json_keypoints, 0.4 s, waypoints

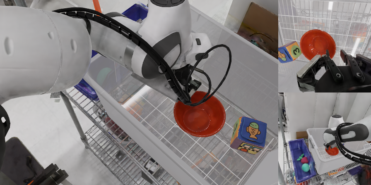R 749 48 126, 9 -16 -98, -13 98 -17, 39. Camera 381 -173 829, 35 37 -86, 73 -69 0
{"arm": {"points": [737.9, 66.5, 244.2, 752.9, 18.9, 131.2, 745.1, 76.2, 121.2]}}

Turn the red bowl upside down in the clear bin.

{"arm": {"points": [746.8, 74.1, 238.7, 762.6, 26.3, 125.8, 745.4, 82.0, 115.4]}}
